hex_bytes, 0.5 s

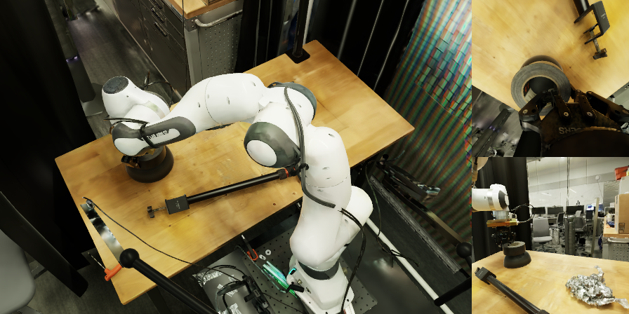R -311 1110 731, 0 100 -4, -28 -4 -96, 29. Camera 1210, 0 83 56, 100 0 0

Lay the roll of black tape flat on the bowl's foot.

7FD7FC7FA8027FD7FBFFD
